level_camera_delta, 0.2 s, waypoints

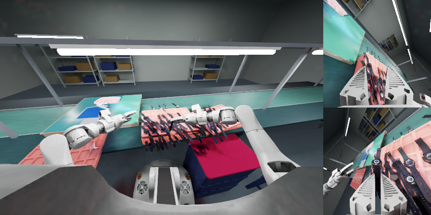R 90 456 515, -79 47 40, 60 73 33, 18. L -218 428 540, 42 33 85, 60 -80 2, 75. Base. Camera 669, 0 55 84, 100 -1 0

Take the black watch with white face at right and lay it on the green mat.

R450498511490502519488 L513504512498504481493 B500500500
